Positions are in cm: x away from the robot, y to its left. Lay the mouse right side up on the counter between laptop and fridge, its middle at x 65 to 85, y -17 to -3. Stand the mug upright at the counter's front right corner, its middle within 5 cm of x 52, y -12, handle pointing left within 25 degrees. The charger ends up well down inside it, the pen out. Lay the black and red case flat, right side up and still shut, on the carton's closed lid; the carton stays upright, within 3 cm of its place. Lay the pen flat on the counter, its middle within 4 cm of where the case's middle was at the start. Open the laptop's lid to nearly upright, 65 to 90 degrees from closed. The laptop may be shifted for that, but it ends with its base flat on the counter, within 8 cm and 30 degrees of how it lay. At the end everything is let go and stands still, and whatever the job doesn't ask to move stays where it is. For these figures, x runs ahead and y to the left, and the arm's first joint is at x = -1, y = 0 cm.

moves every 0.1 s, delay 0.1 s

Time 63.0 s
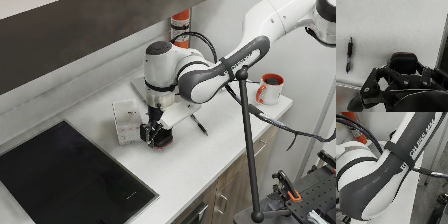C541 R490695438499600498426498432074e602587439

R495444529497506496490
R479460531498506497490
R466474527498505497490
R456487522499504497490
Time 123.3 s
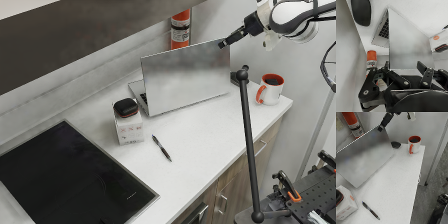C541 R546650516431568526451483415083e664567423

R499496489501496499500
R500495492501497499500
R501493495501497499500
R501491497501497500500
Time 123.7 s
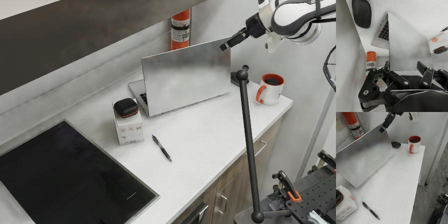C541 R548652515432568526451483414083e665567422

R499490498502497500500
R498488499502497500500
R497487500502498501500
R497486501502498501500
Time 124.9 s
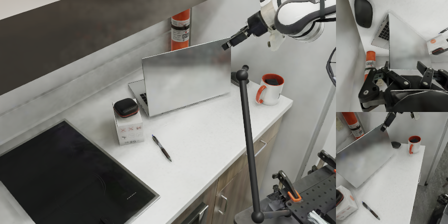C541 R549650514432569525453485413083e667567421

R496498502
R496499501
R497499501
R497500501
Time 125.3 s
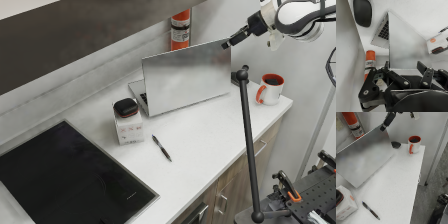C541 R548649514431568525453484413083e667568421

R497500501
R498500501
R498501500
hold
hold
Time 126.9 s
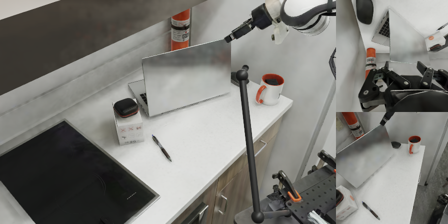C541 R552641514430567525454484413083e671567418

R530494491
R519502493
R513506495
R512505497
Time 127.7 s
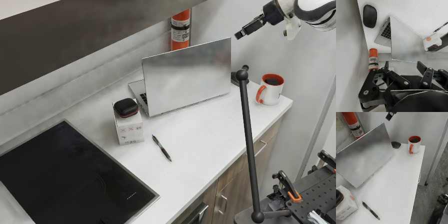C541 R560638512431568525453484413083e677566411

R503500499
hold
hold
hold
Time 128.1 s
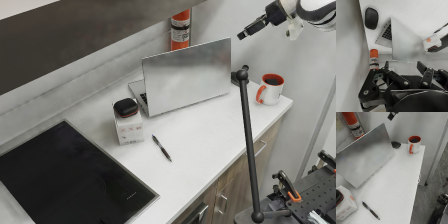C541 R561638511431568525453484413083e677566410

hold
hold
hold
hold
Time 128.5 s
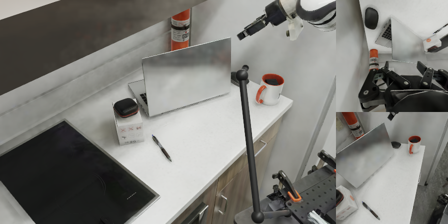C541 R561638511431568525454485413083e677566410

hold
hold
hold
hold
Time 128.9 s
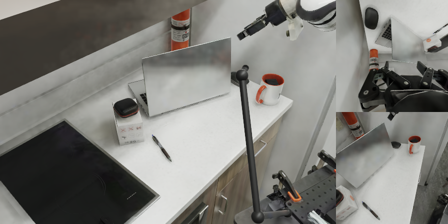C541 R561638511431568525454485413083e677566410

hold
hold
hold
hold
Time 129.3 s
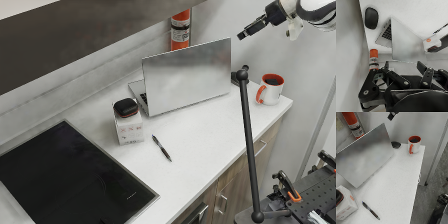C541 R561638511431568525454485413083e677566410

done
